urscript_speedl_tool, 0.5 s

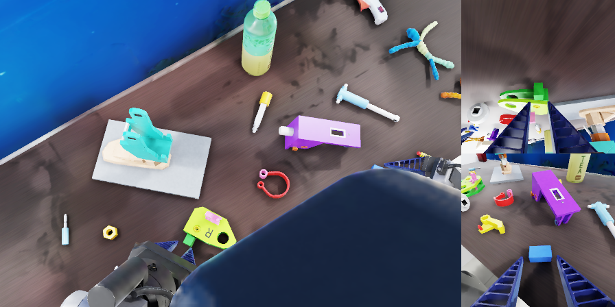R 309 858 212, -84 41 35, 38 0 92, 50. L -90 825 68, 19 91 38, -89 0 45, 27. Camera 878, 0 96 29, 100 0 0

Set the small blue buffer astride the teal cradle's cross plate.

speedl(in_tool([0.001, 0.000, 0.022, 0.00, 0.00, 0.00]), a=5) # right
rq_move(129) # right
speedl(in_tool([0.000, 0.000, 0.000, 0.00, 0.00, 0.00]), a=5) # left
rq_move(190) # left
